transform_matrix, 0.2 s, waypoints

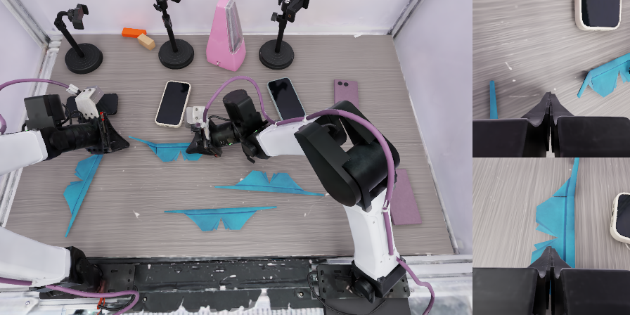R 322 101 22, -10 94 -33, 99 10 0, 0. L 339 279 29, 54 -48 -70, -20 -87 45, 0. Camera 15 -13 709, 38 -1 -92, 0 -100 1
right matrix: -0.037 0.995 -0.096 0.322 0.330 0.102 0.938 0.101 0.943 0.003 -0.332 0.022; gripper: 0.000
left matrix: 0.822 -0.195 0.535 0.339 0.103 -0.873 -0.477 0.279 0.560 0.447 -0.697 0.029; gripper: 0.000

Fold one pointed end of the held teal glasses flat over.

right matrix: -0.016 0.996 -0.091 0.321 0.351 0.091 0.932 0.100 0.936 -0.017 -0.351 0.019
left matrix: 0.807 -0.213 0.550 0.340 0.096 -0.873 -0.479 0.279 0.583 0.439 -0.684 0.031
